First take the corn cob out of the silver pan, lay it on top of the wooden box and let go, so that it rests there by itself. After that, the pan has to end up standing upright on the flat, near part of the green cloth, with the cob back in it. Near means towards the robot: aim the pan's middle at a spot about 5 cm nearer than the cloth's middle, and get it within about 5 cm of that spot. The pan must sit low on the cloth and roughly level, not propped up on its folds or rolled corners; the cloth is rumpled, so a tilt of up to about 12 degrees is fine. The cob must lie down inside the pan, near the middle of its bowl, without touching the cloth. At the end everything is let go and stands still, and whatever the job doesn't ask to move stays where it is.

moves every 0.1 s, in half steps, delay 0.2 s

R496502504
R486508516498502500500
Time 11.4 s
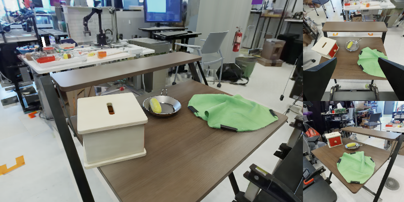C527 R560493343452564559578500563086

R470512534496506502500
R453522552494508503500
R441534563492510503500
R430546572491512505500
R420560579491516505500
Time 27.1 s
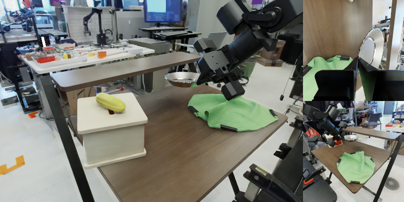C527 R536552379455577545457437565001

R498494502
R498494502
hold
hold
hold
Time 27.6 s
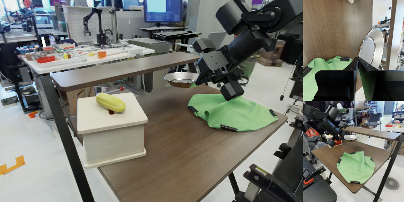C527 R536552378455577545457437565001

R508504501500504500500
R530520501498520498500
R560536499494540499500
R586550494492558497500
R603554488494568499500
R613552481498572500500
R614548475502570502500
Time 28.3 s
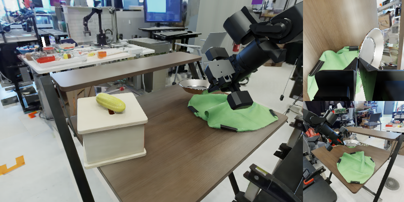C527 R549559377471579553478440577001

R604536472504562502500
R582524475506548501500
R550512482504530500500
R521504494502512500500
hold
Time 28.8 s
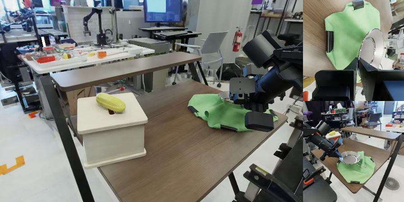C527 R573568371502578563518438576001

hold
hold
hold
R500504500
R500508500
R500510500
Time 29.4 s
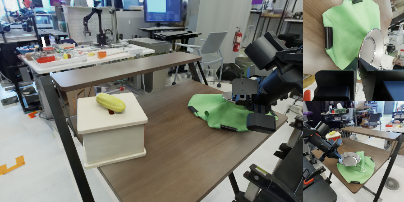C527 R575568371504577564520437575001

R500510500
R500510500
R500510498
R500512498
R500510500
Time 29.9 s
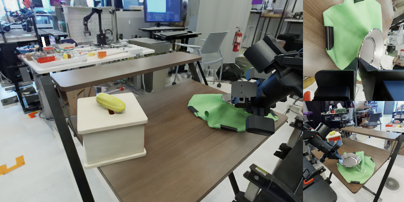C527 R575570371504577564520437575001

R500510500
R500510500
R500510500
R502510500
R500508500
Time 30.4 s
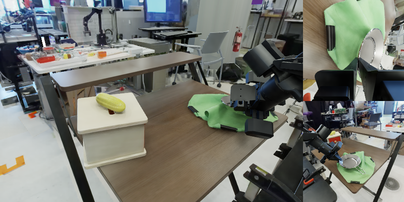C527 R575572371504577564520437575001

R500510500
R500512500
R500508498
R500506498
R500508500
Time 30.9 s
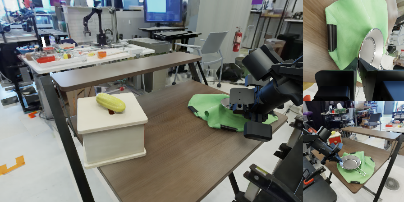C527 R575575371504577564520437575001

R502510500
R500510500
R500512498
R500510498
R502512498
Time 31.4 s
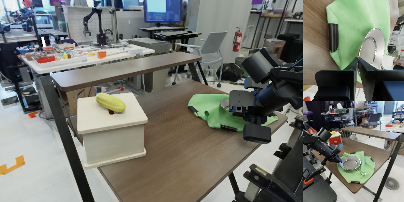C527 R575576371504577564520437575001

R500512498
R500512498
R500500500
R500500500
hold
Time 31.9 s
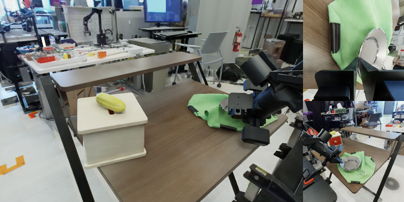C527 R574578371504576564520436574001

hold
R500500496500500500519
R499498494500500500519
R496480480500500500522
R492460467
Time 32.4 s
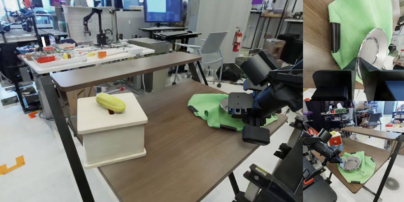C527 R574578371504577564520437575013

R462436466500486500514
R437418477500472500511
R426410482502466500525
R426410482500466500518
R456448489495512531509
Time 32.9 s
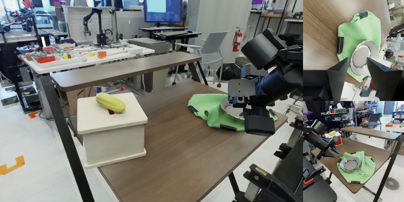C527 R566563365496577564511436576042

R485482496489558560500
R502502500491550545500
R502502500496518515500
hold
hold
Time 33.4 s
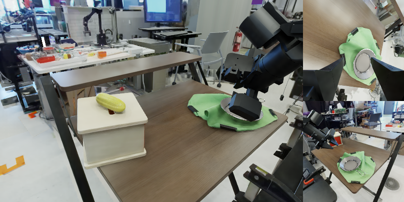C527 R558555363488576564540445573056

hold
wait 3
R492498501
R472494503499500506500
R444488504496502515500
R416480503492502521500
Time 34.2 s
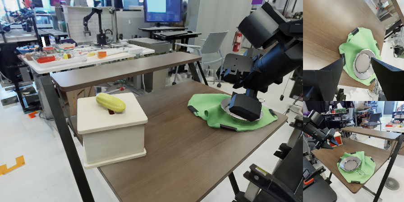C527 R557554364488577563540445574056

R393478500489502525500
R377474494487502528500
R365472483483502530500
R358472472482502532500
R359476462479504531500
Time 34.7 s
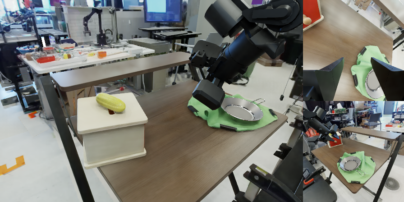C527 R532550364474578558551460576056

R362476451477504529500
R373478444475504525500
R386480438476502523500
R403482441478502521500
R423488446482502516500
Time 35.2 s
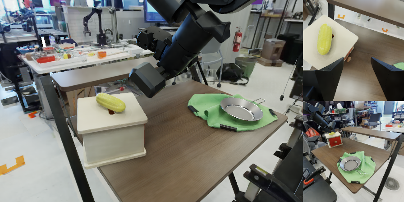C527 R498545353458579545561488579056

R445492458485502510500
R469496475491502505500
R489498491
hold
hold
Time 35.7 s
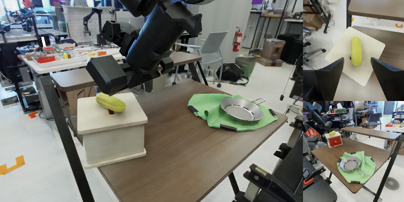C527 R483543342450579536563504578056

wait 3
R494510505
R487518510502498500500
R483522514502496500500
R485524514
R485520512500496500500
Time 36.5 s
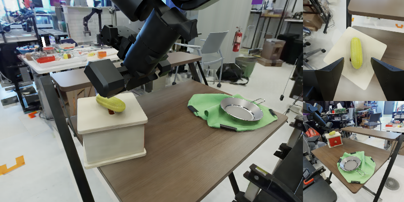C527 R481545344450579536562504578056

R483520512500494500500
R489516509
R489516507
R487518510
R483522510
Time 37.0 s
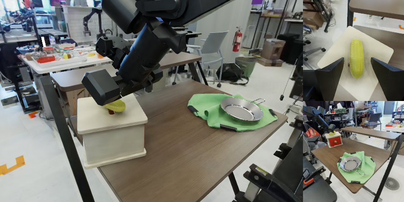C527 R478550347449579534559504580056

R489516507
R494508503502500500494
R498504504502500500494
R498504502500500500488
R498502502500500500492
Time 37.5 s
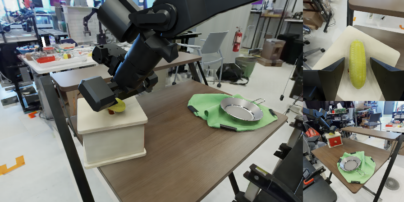C527 R475554348449579534560504580049

R500500498500500500472
R500498500500500500480
R502502500500500500486
R500498500500500502494
R500500500500500500494
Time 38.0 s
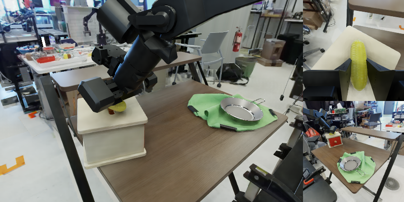C527 R475554348449579535560503580022

R500498500500500500494
R519470506500500500504
R537444508
R546426513
R546424513
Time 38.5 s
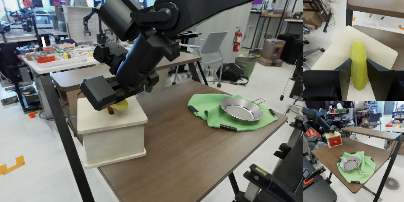C527 R477551349449579534560503580022

R527458507
R510486503
hold
hold
hold
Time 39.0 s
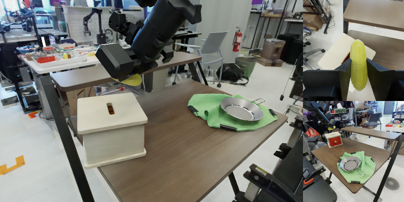C527 R484539351449579535560504580022

hold
R505502508500502500500
R523512530500508500500
R551524559500514500500
R580536586502520498500
R606544601502526498500
R633552606502530498500
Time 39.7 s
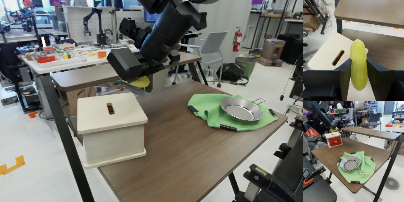C527 R491543358452579537565504576022

R654556601500534498500
R671562589500536498500
R682560576500536498500
R685560556502534498500
R681556534502534498500
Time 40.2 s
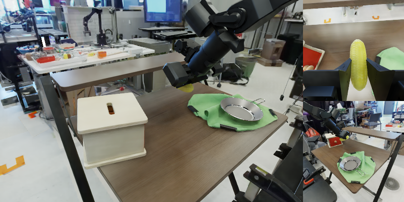C527 R528556382465580549583502555022

R667548515500532498500
R647542502500528498500
R620534492500522498500
R589524490500518498500
R551512492500510500500
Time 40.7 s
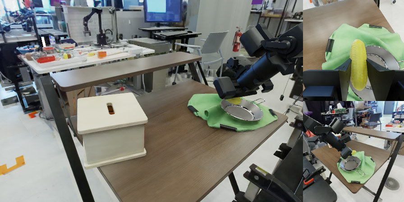C527 R569568387481580557595500531022

R520504496
hold
hold
hold
hold
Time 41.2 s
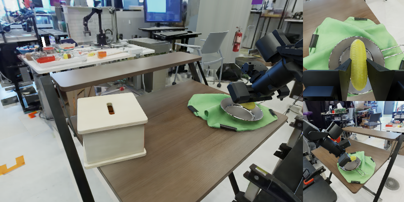C527 R578571385485580558597500525022

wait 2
R500504500
R500508502
R500512500
R500510500
R500510502
R500510502
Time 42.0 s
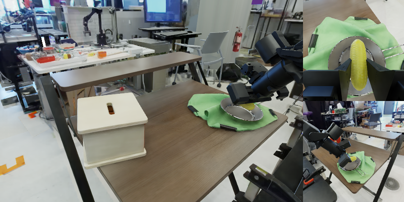C527 R578572385485580558597500525022

R500510502
R500510500
R500510502
R500512500
R498510500
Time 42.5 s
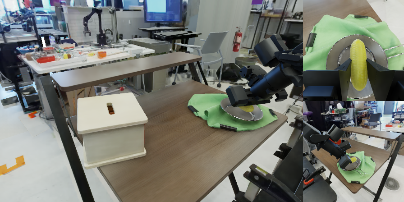C527 R578574386485580558597500525022

R498510500
R500510502
R500510502
R500510502
R498510500
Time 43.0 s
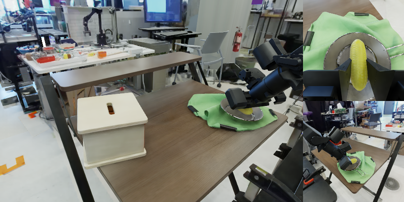C527 R578576386485580558597500525022

R498510500
R500510500
R500510502
R500510502
R500500500
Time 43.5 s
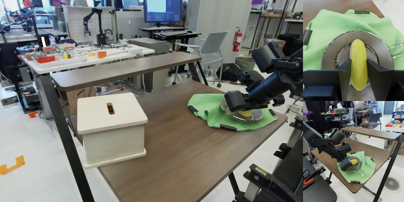C527 R578578386485580558597500525022

R500500500
hold
hold
R500500498500500500524
R500498498500500500524
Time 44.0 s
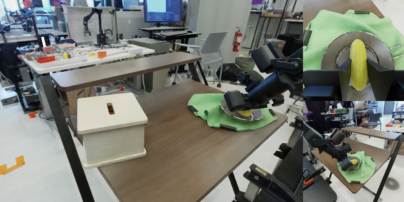C527 R578578387485580558597500525022

R504462483500500500514
R509424473
R511410458
R511412452
R512414448
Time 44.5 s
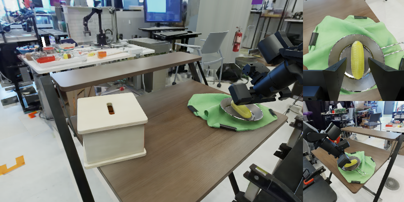C527 R579566382485580558597500525044

R512414450
R507448471
R503484490
hold
hold
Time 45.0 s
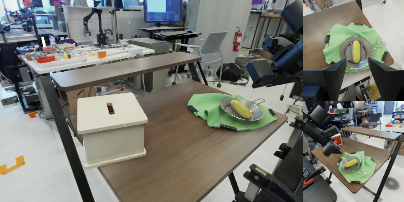C527 R581551373485580558597500525044

hold
hold
hold
hold
hold
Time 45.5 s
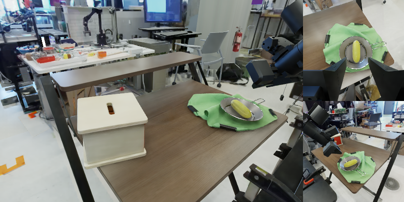C527 R581551373485580558597500525044

hold
hold
hold
hold
hold
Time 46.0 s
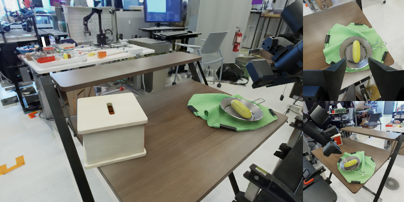C527 R581551373485580558597500525044

hold
hold
hold
hold
hold
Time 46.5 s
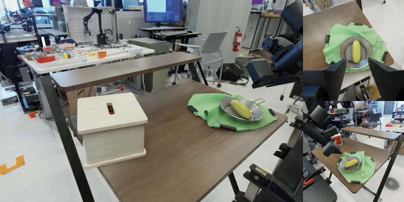C527 R581551373485580558597500525044

done
